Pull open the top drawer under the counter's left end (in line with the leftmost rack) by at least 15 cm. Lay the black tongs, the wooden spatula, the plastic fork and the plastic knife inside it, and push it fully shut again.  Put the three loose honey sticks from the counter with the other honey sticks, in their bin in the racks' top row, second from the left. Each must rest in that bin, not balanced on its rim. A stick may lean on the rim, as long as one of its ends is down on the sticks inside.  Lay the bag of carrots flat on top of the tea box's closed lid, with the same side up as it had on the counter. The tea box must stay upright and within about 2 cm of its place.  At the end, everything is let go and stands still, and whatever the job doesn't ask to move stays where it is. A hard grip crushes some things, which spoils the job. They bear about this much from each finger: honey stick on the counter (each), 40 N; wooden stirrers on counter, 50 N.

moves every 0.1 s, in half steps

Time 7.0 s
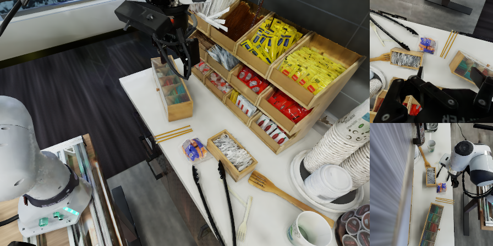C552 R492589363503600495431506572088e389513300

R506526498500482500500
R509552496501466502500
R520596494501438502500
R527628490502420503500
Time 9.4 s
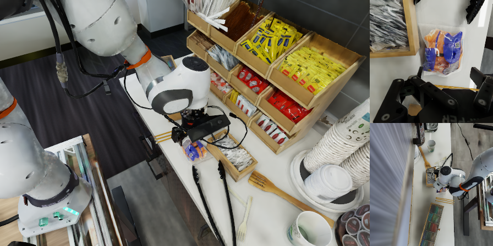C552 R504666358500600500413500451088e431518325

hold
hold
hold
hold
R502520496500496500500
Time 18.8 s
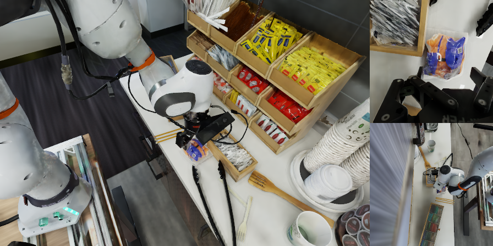C552 R507668356500600499424500435089e433519325

R497498499
R496500498
R496500498
R496500498
R496518498
R496536498501498502500
R498554497
R502568499
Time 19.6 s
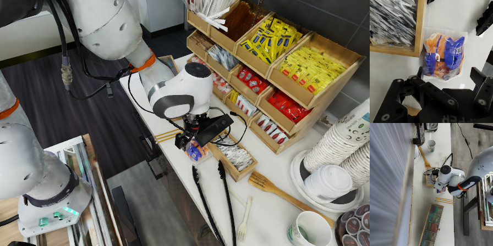C552 R506670356500600500424500435089e434519326

R504572500
R506568501
R508552502
R511534502
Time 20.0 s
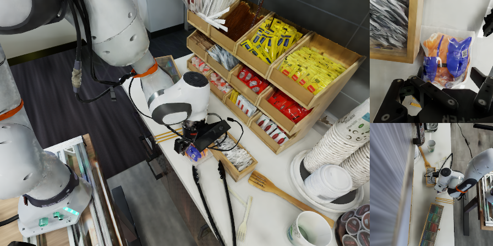C552 R505677356500600500424500435089e438522330

R513522501
R514516503
R515516505
R515516505
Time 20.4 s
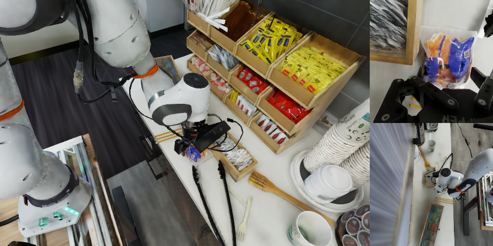C552 R505678356500600500424500435089e439523330

R512514504
R508512502
R506508501
R501504502
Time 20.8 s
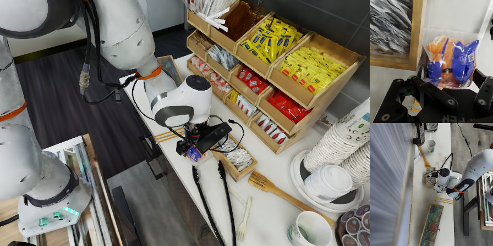C552 R506680356500600500425500434089e441524331

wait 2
R498496501
R499496498
R497496499
R497496499
R497496499
R497496499
R497496499
R497496499
R497496499
R497496499
R497496499
R497496499
R497498499
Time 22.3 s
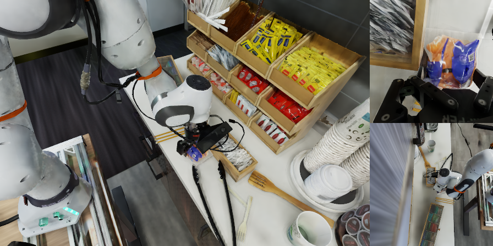C552 R507680356500600500425500434089e441524331

R496498498500500500460
R496500498500500500460
R496500498500500500460
R495504496498500501460
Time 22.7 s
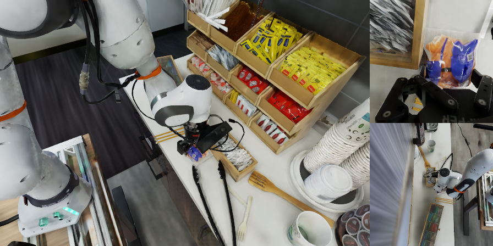C552 R507679356500600500425500434081e440524330

R497502499498500501460
R499502498500500500460
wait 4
R499476498
R499448498
R500398500
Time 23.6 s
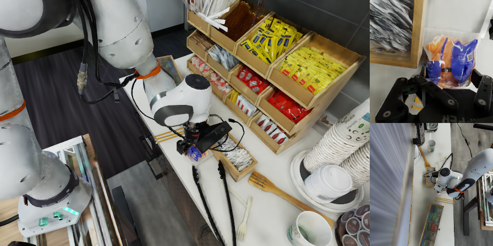C552 R506677356500600501425500434081e438523329

R499354503
R492322522
R483308540
R468336580497510499490
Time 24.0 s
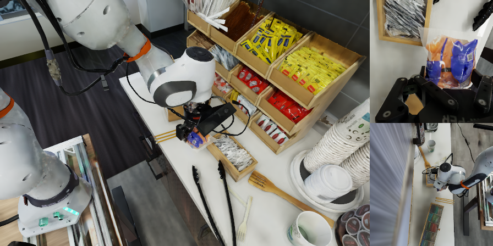C552 R506656360500600502425501434081e426516320

R461368613497518499490
R457418644494524499490
R458458660493528500490
R461484665493530500490
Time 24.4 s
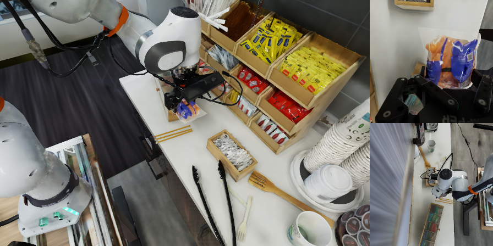C552 R496642381500600503418502443081e417513318

R466498669493532500490
R472504670493532500490
R475506675493532500490
R476506677491532501490
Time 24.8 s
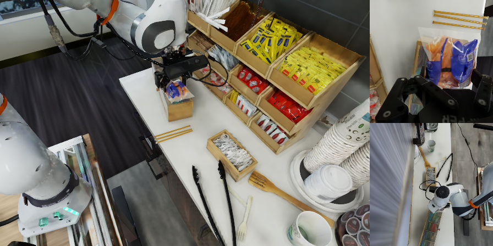C552 R487641405500600503410502455081e420515326

R477506679491532501490
R482512668493530500490
R486520656493528500490
R495532629493522500490
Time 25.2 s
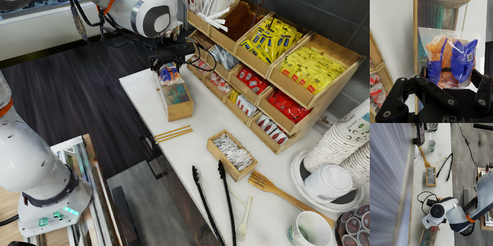C552 R480642428499600503405500468081e424520338

R500540607493516500490
R507554581493510497490
R511562565493506497490
R515562545493504497490
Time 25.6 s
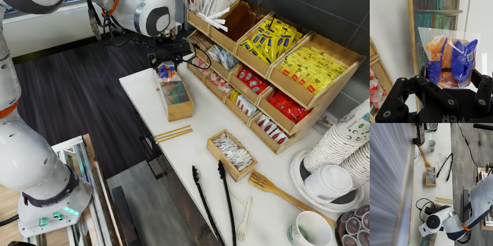C552 R478649438498600501404499472081e428525346

R517558534495504496490
R520540528
R521524525
R518510524
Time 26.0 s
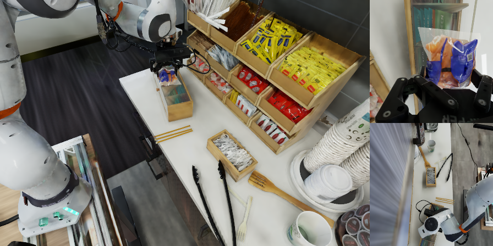C552 R478655439498600499404498473081e430528350

R519504521
R517504520
R516504518
R514506517
